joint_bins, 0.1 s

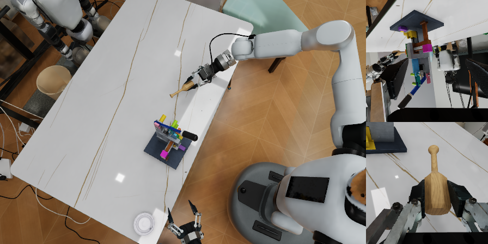R joints -124 -32 56 77 83 25 -33, 645 -269 93, 57 69 -44, 82 -50 27, 34. L joints -43 13 83 -125 114 -13 -23, 453 235 160, 68 -62 -40, 71 69 15, 84. Camera 450 205 1100, 13 -28 -95, -91 -41 0

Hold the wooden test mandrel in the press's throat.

132 137 128 146 104 129 142 0 128 128 128 128 128 128 128 212
